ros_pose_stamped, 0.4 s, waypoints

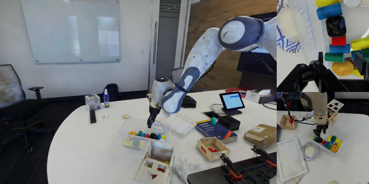R 606 273 141, 25 2 -97, -71 68 -17, 58. Camera -149 614 669, 89 -29 -34, -30 -95 2
pose: {position: {x: 0.6061, y: 0.2732, z: 0.1406}, orientation: {x: -0.398, y: 0.909, z: -0.043, w: 0.117}}
gripper: {position: 0.0577}

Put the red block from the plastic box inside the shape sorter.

pose: {position: {x: 0.6058, y: 0.2861, z: 0.0981}, orientation: {x: -0.385, y: 0.914, z: -0.038, w: 0.123}}
gripper: {position: 0.0572}
